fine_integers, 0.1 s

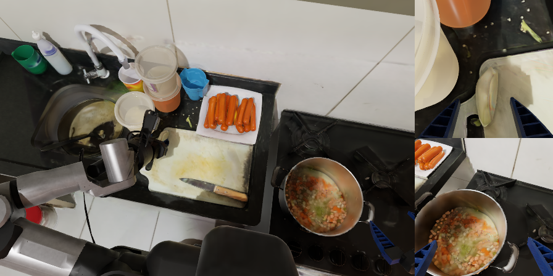R 236 -409 363, 74 33 -59, 40 -92 -2, 102. L 402 273 185, 59 -7 -80, -11 -99 1, 57. Camera 117 40 1026, 36 7 -93, 18 -98 0
23581,-40925,36271,-25891,-5245,-13022,10220,40225,27252,18514,29387,-1550,9652,5686

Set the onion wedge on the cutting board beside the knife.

23581,-40925,36271,-25891,-5245,-13022,10220,40660,27078,18185,29570,-1082,9728,5597
